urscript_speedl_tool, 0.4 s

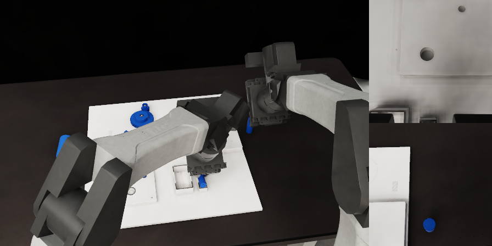R 181 621 610, -8 76 64, 99 0 13, 30. L 41 671 499, -7 86 51, 99 0 14, 11. Camera 706, 0 71 70, 100 0 0

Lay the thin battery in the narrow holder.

speedl(in_tool([0.034, -0.009, 0.049, 0.02, 0.00, 0.00]), a=5) # right
rq_move(149) # right
speedl(in_tool([0.010, 0.004, 0.009, 0.00, -0.03, 0.01]), a=5) # left
rq_move(255) # left
